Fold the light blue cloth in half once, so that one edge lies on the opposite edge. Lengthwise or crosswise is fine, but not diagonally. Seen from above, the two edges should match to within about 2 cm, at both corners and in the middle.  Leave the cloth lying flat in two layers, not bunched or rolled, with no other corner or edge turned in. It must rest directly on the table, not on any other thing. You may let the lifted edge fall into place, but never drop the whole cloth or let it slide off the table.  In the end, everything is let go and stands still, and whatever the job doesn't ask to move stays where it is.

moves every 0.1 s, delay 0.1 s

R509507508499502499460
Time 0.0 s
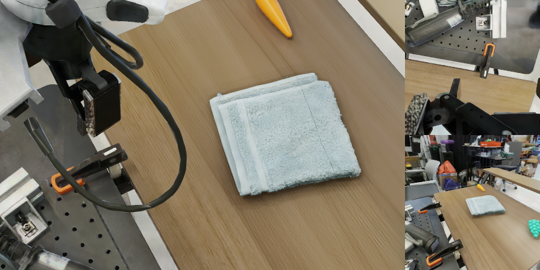C559 R466633339483598504435486574090e388525269

R519514517498504498460
R535527532496508496460
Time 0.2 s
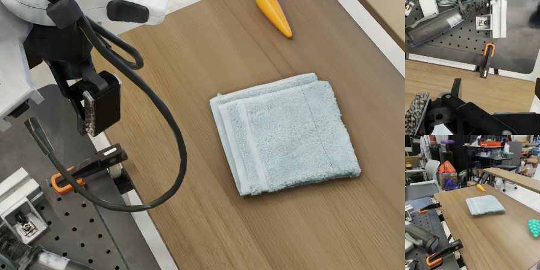C559 R467634340484599504435486575078e389524270

R548538544493511495462
R557546552491512494471
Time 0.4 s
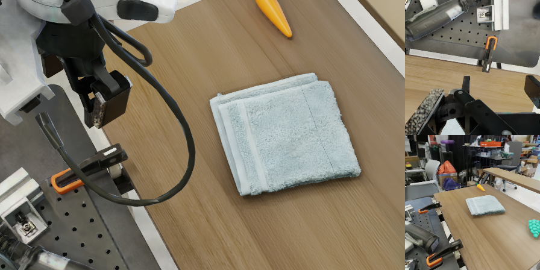C559 R470637343487599504438488577064e393523273

R562552555490513495480
R563556557491513495490
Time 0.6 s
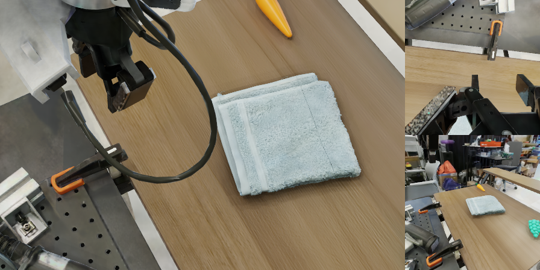C559 R479644351492600500443495582041e405520284

R564557558492514495500
R563559557492514495500
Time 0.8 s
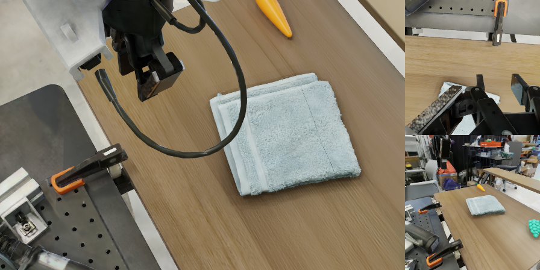C559 R487652359495600496448501586039e418521294

R562559557493514495500
R560561556493514495500
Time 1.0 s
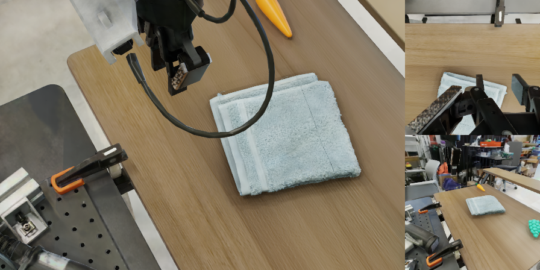C559 R493657364497600493453505588040e427523300

R559562556493514494500
R555562553493513494500
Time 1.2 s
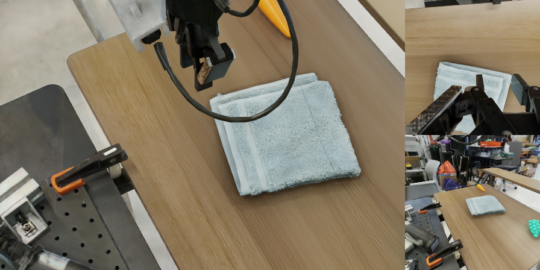C559 R501665371498599490459509591040e438528308

R552562550493513493500
R545556542494511494500
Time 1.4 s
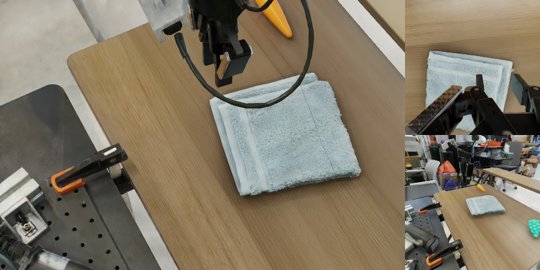C559 R508674378500599487465513593040e446535316

R540550534494510494500
R531537525495507495500
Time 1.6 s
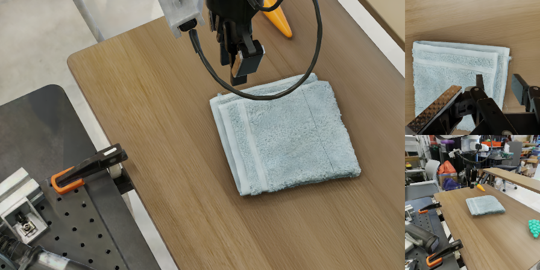C559 R514684385502599484472516595040e453544325

R525527517495506496500
R517514510496504497500
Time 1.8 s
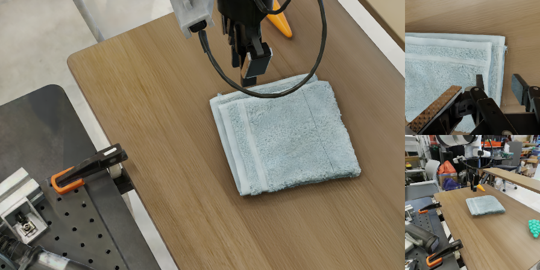C559 R517688387503599483474517595040e456548328

R511505505496503498500
R507500501497501499500
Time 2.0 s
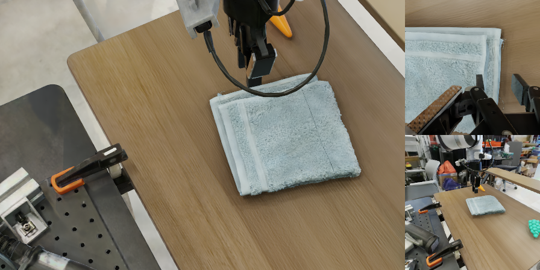C559 R519691389504598483476518595040e457551330

R505498499497501499500
R504498498497501499500
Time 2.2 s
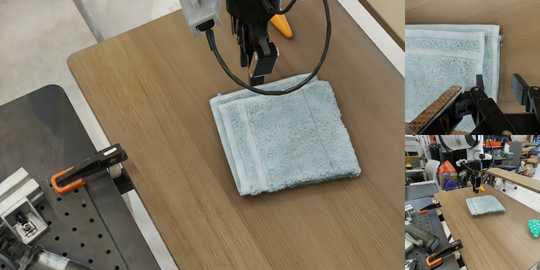C559 R520691390504598483476518595040e457552331

R503499497497501499500
R502500498
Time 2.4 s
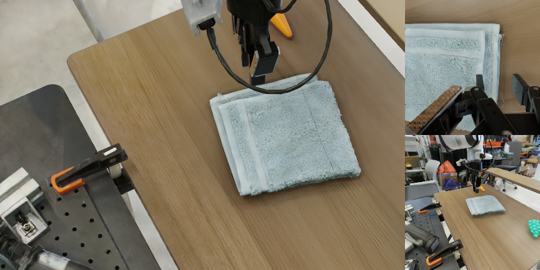C559 R520691389504598482477519595040e457552331

hold
hold
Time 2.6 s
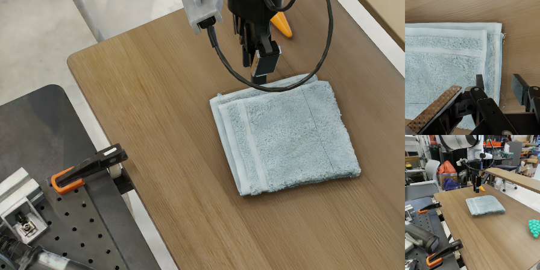C559 R520691389505598480477520595040e457552331

hold
hold
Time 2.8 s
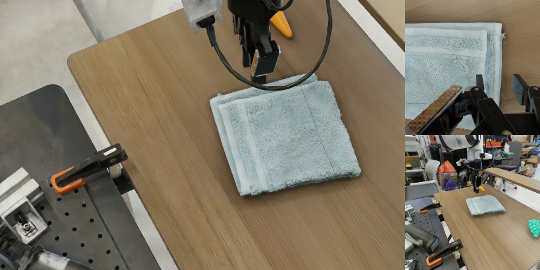C559 R520691389505598480477520595040e457552331

hold
hold
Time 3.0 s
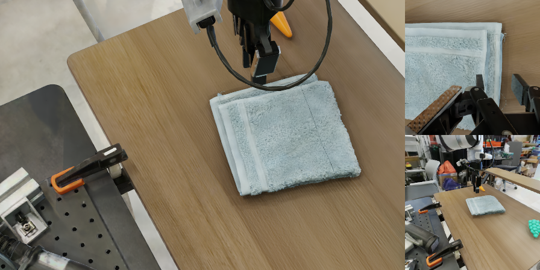C559 R520691389505598480477521595040e457553332

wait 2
R500502500
R501505500
R501507501
R502509501
R502510502
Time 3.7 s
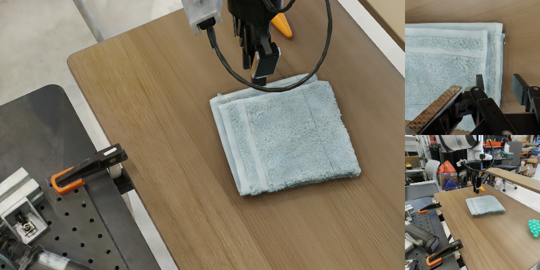C559 R520692389505598480477521595040e457553332

R503510503
R503510503
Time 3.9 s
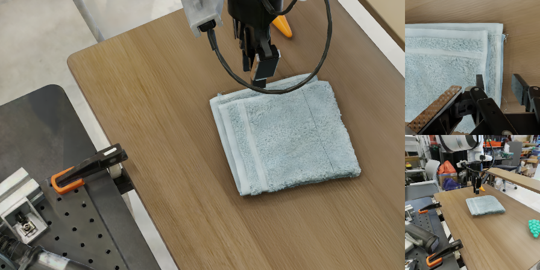C559 R520693389504598479477521595040e458554332

R503511503
R502509503
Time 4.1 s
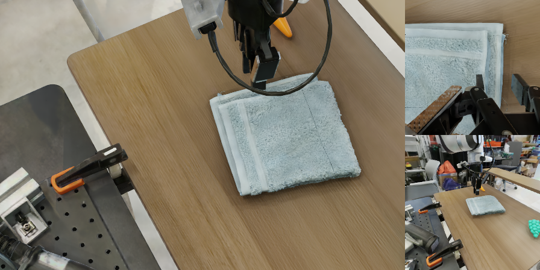C559 R520694389504598479477521595040e458555333

R502510503
R502511504
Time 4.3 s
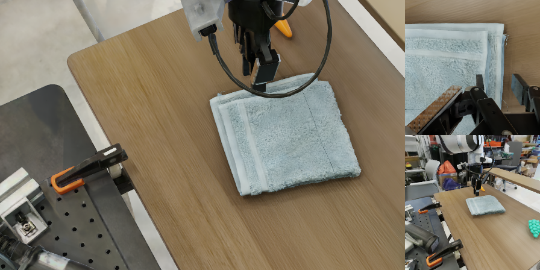C559 R520696389504598478477522595040e459556333

R503510504
R503510505
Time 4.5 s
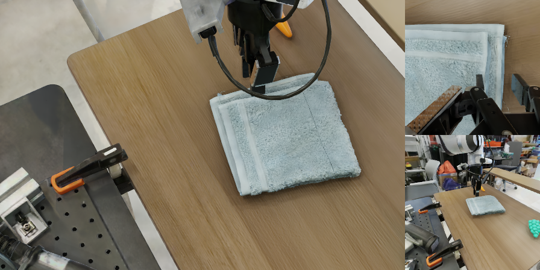C559 R520696388504598478477522595040e459556333

R503511505
R503510505
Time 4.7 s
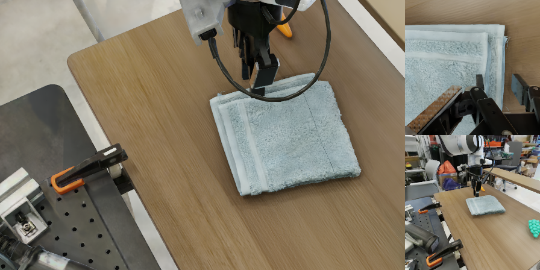C559 R520698388503597478477522595040e459557334

R503511505
R503512505
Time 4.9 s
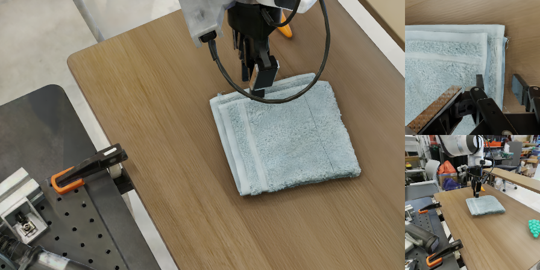C559 R520699388503597478477522595040e459557334

R503510505
R503511505
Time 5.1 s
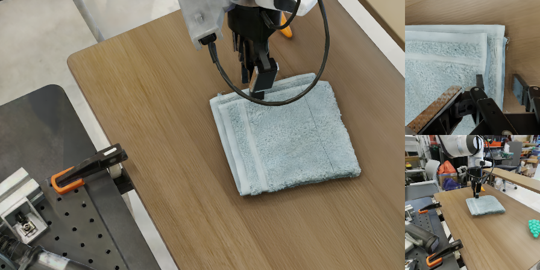C559 R520700388503597478477522595040e460558334

R503512505
R503512506503500498500
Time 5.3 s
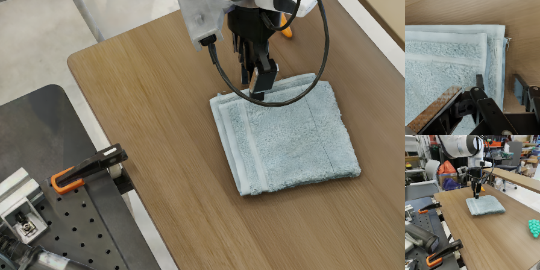C559 R520700388503597478477523595040e460558335

R503514506503500499500
R503516506503499499500
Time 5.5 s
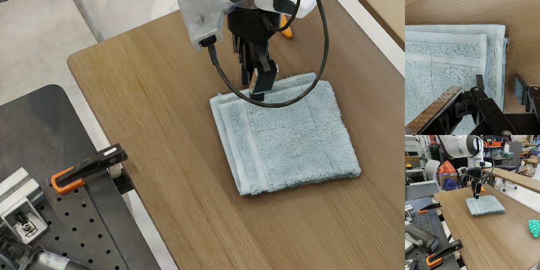C559 R520701388504597478477523595040e460559335

R503516505503499499500
R502519505503499499500
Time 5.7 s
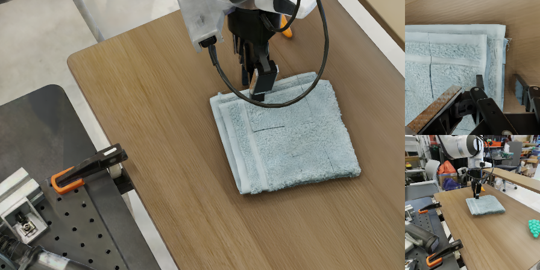C559 R520701388504597477477523595040e460559335

R500500500500500500500
hold
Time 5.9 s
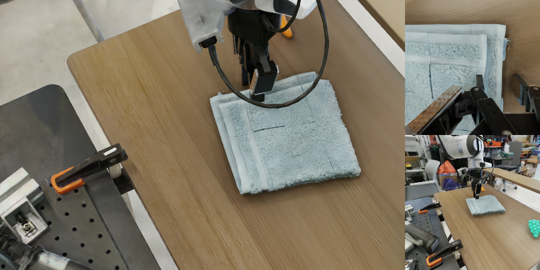C559 R520701388504597477477523595040e460559335

hold
hold
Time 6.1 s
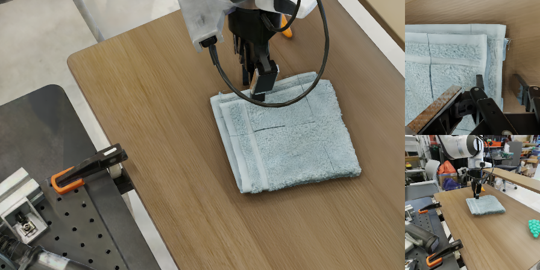C559 R521701388504597477477523595040e460559335

R499503499500500500460
R499504499500500500460
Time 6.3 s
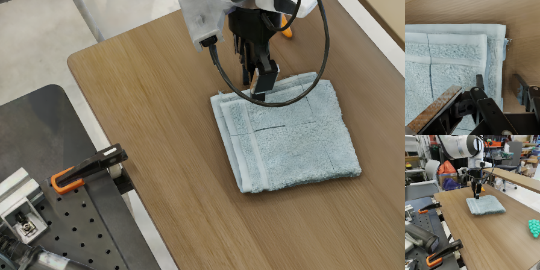C559 R521701388504597477477523595037e460559335

R499504500500500500462
R497504501501500501472
